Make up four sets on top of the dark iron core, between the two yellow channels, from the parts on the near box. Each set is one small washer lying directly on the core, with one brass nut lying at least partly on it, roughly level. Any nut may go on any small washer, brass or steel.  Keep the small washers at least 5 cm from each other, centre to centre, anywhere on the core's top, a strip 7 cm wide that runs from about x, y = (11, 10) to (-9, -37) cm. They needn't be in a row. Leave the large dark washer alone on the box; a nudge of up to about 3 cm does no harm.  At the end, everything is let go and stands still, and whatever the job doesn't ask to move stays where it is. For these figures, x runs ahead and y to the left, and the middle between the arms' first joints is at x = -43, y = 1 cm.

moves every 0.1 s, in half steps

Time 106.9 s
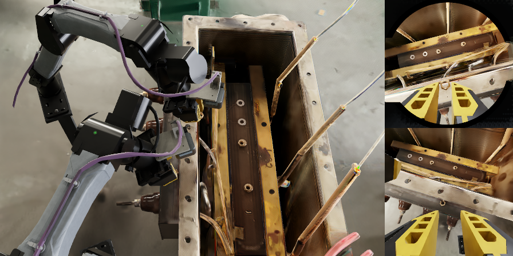C559 R487698346552584514526500404033 L507701382546588489476501403017

R495522507496524491500 L553514551500510500490
R494522509496520491500 L555514550498508500490
R496530507493514493500 L555514550498508498490
R501540504493512495500 L555516552496508497490
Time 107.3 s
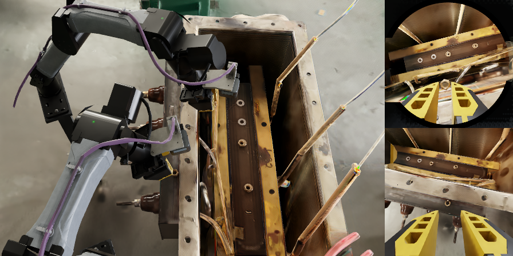C559 R486701349554583511519501402034 L515706393544589490476501403017

R505546503493510495500 L553520553496510497490
R505552505493508495500 L553520553497510495490
R505548503493506495500 L551522553497510493490
R506544499495504495500 L549522552497508493490
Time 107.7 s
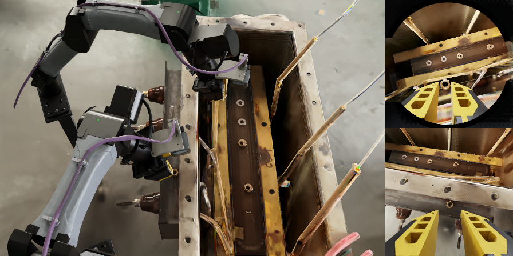C559 R486706351555583509516500401034 L521711403543590491476501403017

R507540495495504495500 L544528554497508493490
R507538493495502495500 L542542555496508497490
R508528491493502495500 L539554552496508499490
R506522489493502495500 L537564550498508500490
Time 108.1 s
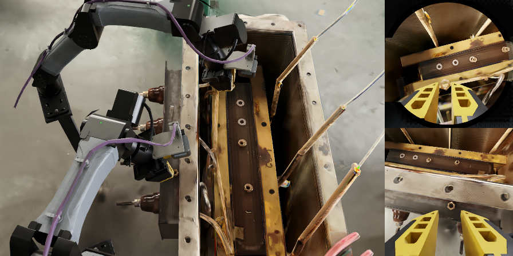C559 R486710352555583509515501401034 L528717415544589490476501403017

R506516489493502495500 L533572537498510500490
R505516487491502494500 L533572527498510498490
R505516485491502496500 L528552512496508497490
R505518485491502496500 L524546501497508495490
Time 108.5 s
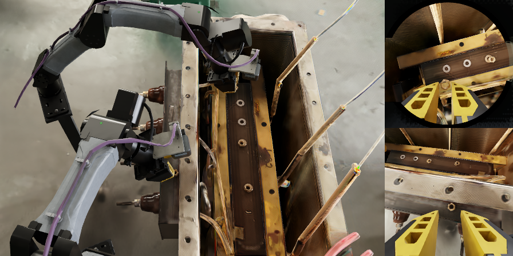C559 R487711352556582509515500401034 L532728420542590490475501403017

R503514486493500496500 L523540496497506495490
R502510490495500497500 L520540494497506495490
R501502496 L519540496496506497490
L513532496496506497490
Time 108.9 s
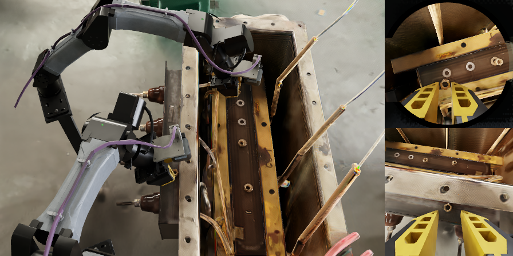C559 R487712350557582506514497401034 L534733420543590490474502404017

L513528496496504497490
L511524498
L511524496
L509528498
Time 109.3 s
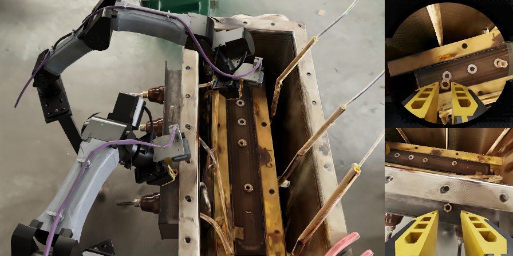C559 R487712350557582506514497401034 L535735420544589489473502404017

L507530497
L507528497
L505522497
L505516497
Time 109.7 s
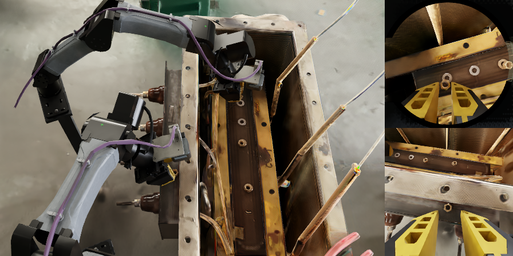C559 R487712350557582506514497401034 L536737420544589489473502404017

L502512498
L501512496
L500512498
L500512498
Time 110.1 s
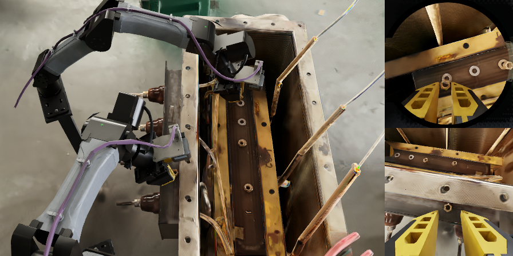C559 R487712350557582506514497401034 L536738420544589489473501404017

L500510498
L500506498
L500504500
hold
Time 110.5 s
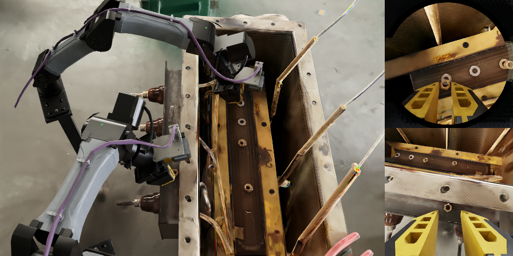C559 R487712350557582506514497401034 L536739420544589488472500404017

hold
hold
R502510511500500500506 L502504498
R505518517500500500506 L503508496
R504520519 L505508497
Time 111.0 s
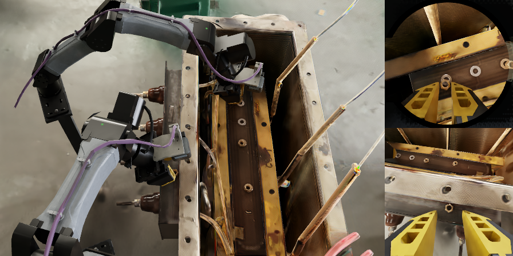C559 R487712351557582507515498401039 L536740420543589488472500404017

R506528513 L505506497
R507530507 L507504495
R505528503 L507498495
R506524501 L505498495
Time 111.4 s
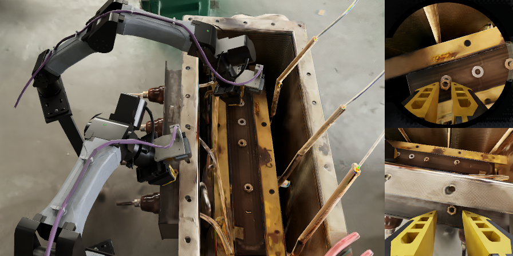C559 R487715353558581507515498401039 L536742420543590488472500404017

R508524502 L505498495
R506524499 L505498495
R504522499 L503500496
R505520495 L501500496
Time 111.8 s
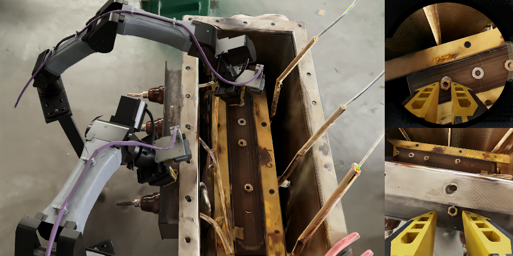C559 R487717353558581507515498401039 L537742420544589488472500404017

R505520493
R505518493
R505512493 L501498496
R505506495 L501498496
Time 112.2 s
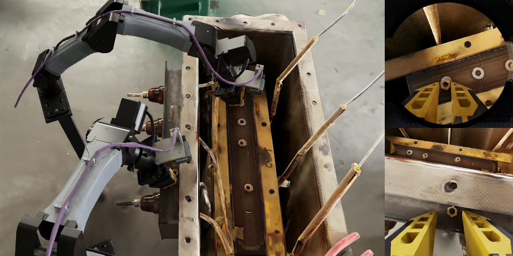C559 R487719352558581507516497401039 L537742420544589488472500404017

R505506495
R505506495
R505504495
R505504495
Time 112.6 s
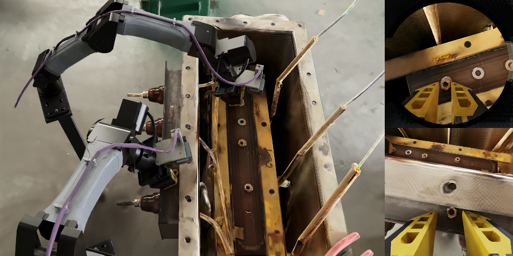C559 R488719352558581506515497401039 L537742420544589488472500404017

R503502496
hold
hold
hold
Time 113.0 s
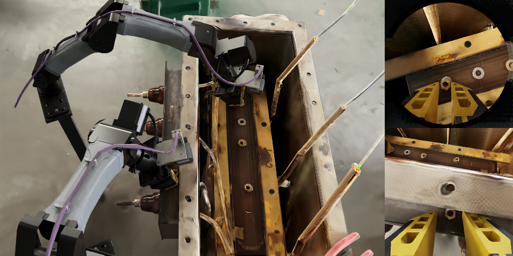C559 R488720352558581506515497401039 L537742420544589488472500404017

R500500502502500502461 L500496500500500500514
R500500502502500502461 L500496500500500500510
R500500502502500502483 L500496500500500500508
R498500502500500500484 L500496500
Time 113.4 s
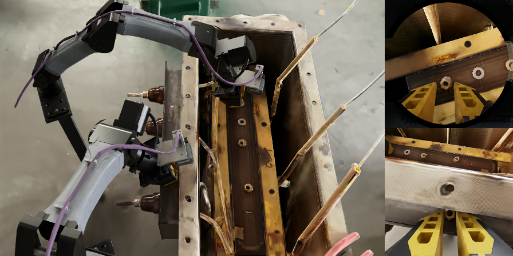C559 R488720352557582506515497401017 L537742420544589488472500404027

R498498502500500500484
R498498502500500500484
hold
hold
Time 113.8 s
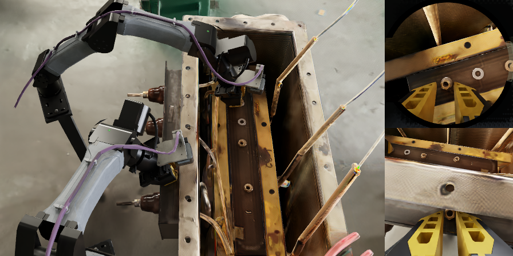C559 R488720352557582506515497401017 L537742419544589488472500404027

hold
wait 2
R492486500 L493482503
R486472499 L489462504
R476444499 L482430507500498500500
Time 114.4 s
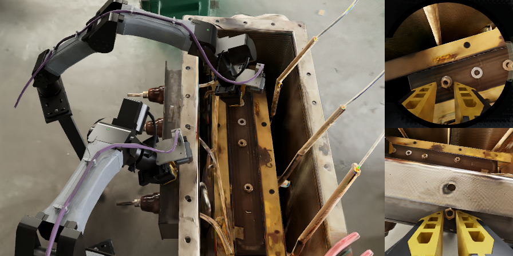C559 R487718352557582507515498401017 L537740420543589488472500404027

R470420498 L474402509
R477406493 L460368515499496496500
R486404487494504499490 L451336521498492489500
R494440478490504500490 L460352519498492487500
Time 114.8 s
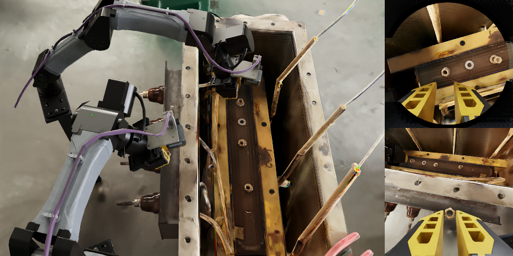C559 R484702355557581514516505401017 L532730420542590488473499404027

R510462490485500501490 L465362522499492485500
R526476501481496502490 L465390524498492489500
R546476525484492501490 L458408526499492494500
R558480538487486502490 L454404528499490494500
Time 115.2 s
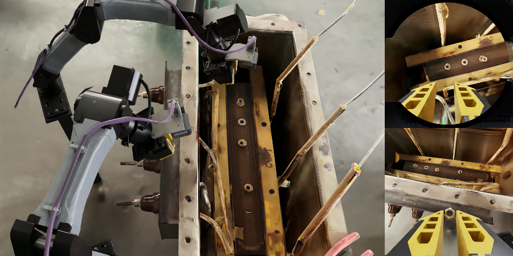C559 R488696358557582511517502401017 L529718422545589488476499403027

R562494545489482504490 L450402527500490492500
R565502554491480504490 L448404524500490490500
R569504563495478503490 L446414526500490490500
R572504569498478502490 L444428528502490492500
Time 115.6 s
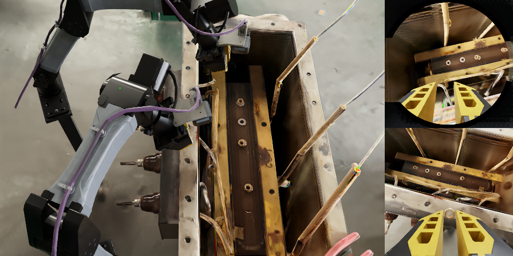C559 R497696362554584510522497402017 L524708424548587488478499402027

R574506570500478502490 L446444528501490494500
R576508570502478502490 L449452529501490496500
R576514570502478500490 L450456527503490495500
R576516570502478500490 L452456527503490495500
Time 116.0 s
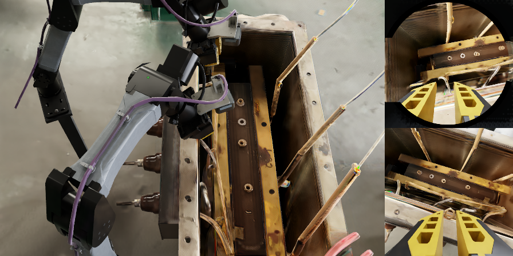C559 R508697370551585512529496404017 L518704427548587489481498402027

R573522572502478500490 L461460523503492495500
R573526572504478501490 L474462519502494492500
R567536572504478501490 L480470517503494495500
R563542574504478501490 L481476513503496495500
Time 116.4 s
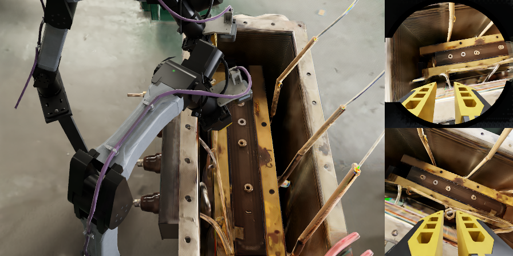C559 R518701378549586516537496407017 L516702428548587490483498402027

R556550576504478501490 L484474511503496495500
R550554577504478501490 L484474511503496495500
R544560576504478501490 L488472510502496492500
R539564573506478499490 L492478509501498494500
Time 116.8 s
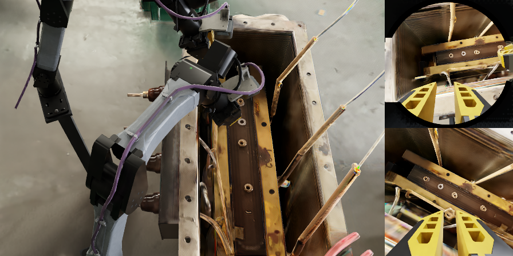C559 R524712388544588519547496412017 L513699429550586491484499401027

R535570568506480499490 L497490505
R534574566506482499490 L504502503
R533584560506486499490 L504506499
R533588551504488499490 L504506499
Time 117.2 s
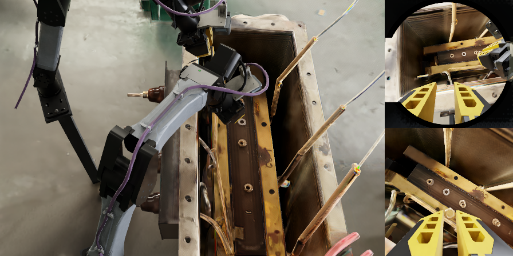C559 R527720394543587522552496415017 L513698430551586492484500401027

R527570538504492499490 L504506499
R525566529504494501490 L504506499
R522562525 L504506499
R522564521 L504504499
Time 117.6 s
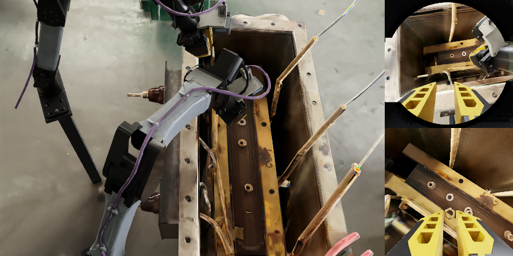C559 R530727399543587525554497416017 L513698430551586492484500401027

R519566516 L506504499
R518558514 L506504499
R516552511 L504504499
R516548509 L504504499
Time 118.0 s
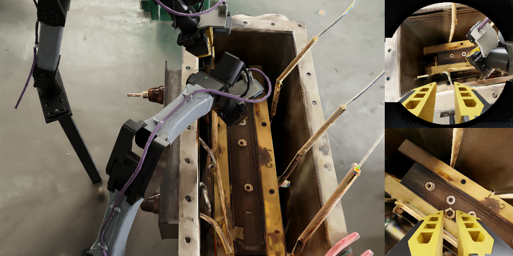C559 R531731400543587525555498416016 L513698430551586492484500401027

R515550509 L504504499
R515554507 L502506498
R515556507 L502506498
R513554507 L502506498
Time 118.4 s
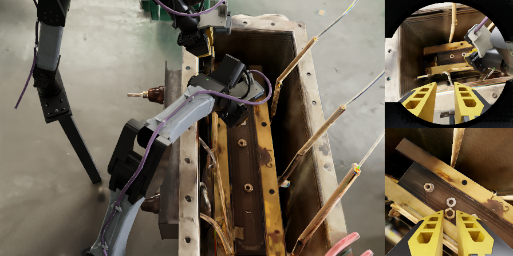C559 R532733401543587526555498416016 L513698430551585492484500401027

R511546504 L502506498
R509540504 L502506498
R509538504 L500504498
R509536504
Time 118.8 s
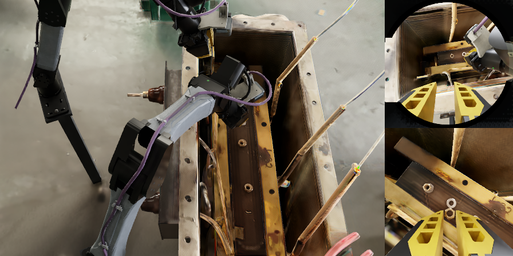C559 R532735401543587526555498416016 L514699430551586492484500401027

R510536502
R506534501
R504522501
R501506504
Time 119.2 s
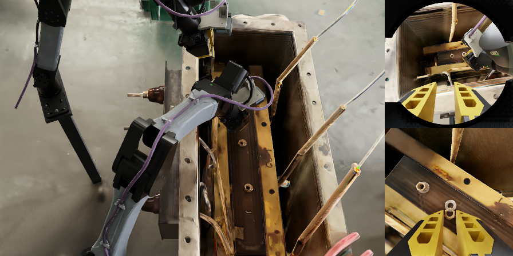C559 R533740401541588525555498417016 L514699430551586492484500401027

R501496504
R502494502
R500496500
R500496500
R500496500
R500496500
R500496500
R500496500
R500496500
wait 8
R510506502
R522514502
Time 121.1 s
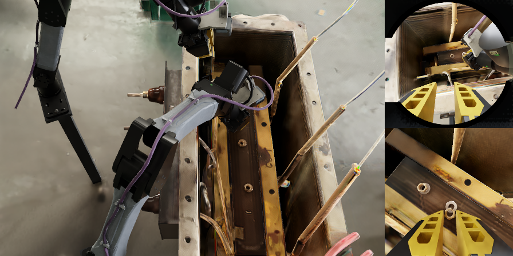C559 R533740401542587526555498417016 L514699430551586492484500401027

R522518502
R518522502
R509520504
R505514507
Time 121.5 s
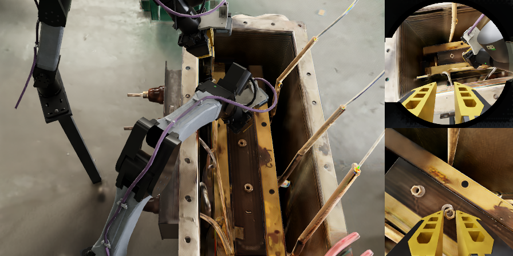C559 R535741400542587525555498416016 L514699430551586492484500401027

R504512509500496498514
R504512509500496498512
R504512509500498498510
R505512507
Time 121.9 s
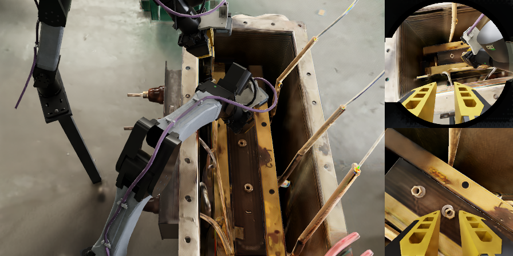C559 R536741401542587525555497417027 L514699430551586492484500401027

R503512507
R501506504
R498480502
R493458496
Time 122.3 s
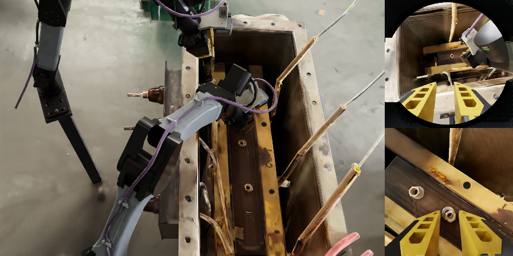C559 R536743401542587525556497417027 L514699430551586492484500401027

R484424491
R471394482
R457362469
R449334461
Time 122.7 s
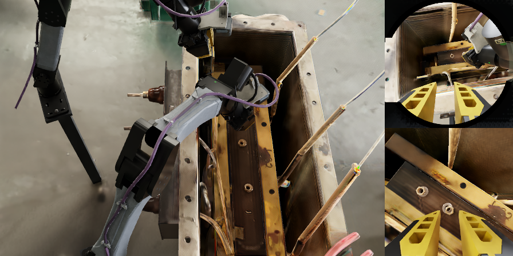C559 R535734400542588525556497417027 L514699430551586492484500401027

R456358467
R453376468
R448402463
R454434464495502505500
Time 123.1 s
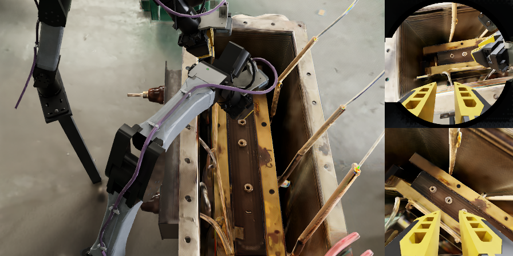C559 R532720399543586527556498417027 L514699430551586492484500401027

R463446470
R471454474
R476456479
R477456481
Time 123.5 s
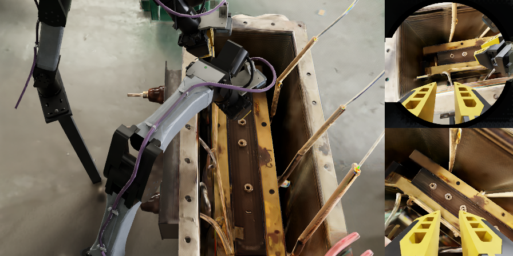C559 R530718397541587526557497418027 L514699430551586492484500401027

R477456481
R481460484
R488472489
R495494493
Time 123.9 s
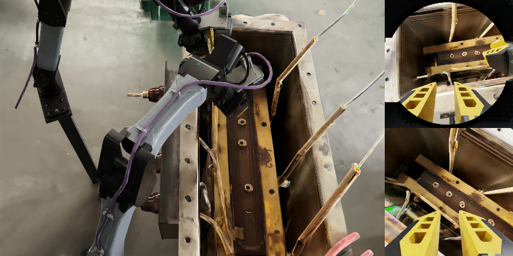C559 R527711396542586528556499417027 L514699430551586492484500401027

R501512496
R502514498
R504514501
R504512501
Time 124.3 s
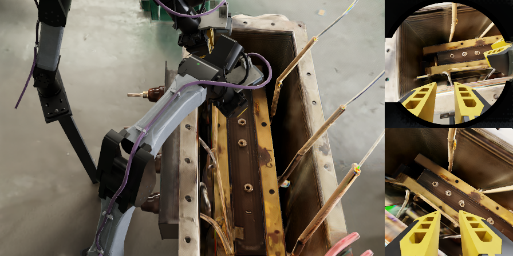C559 R527711395542587527555499417027 L514699430551586492484500401027

R504512501
R504512503
R504512503
R504512503
R502512502
R502512502
R502510502
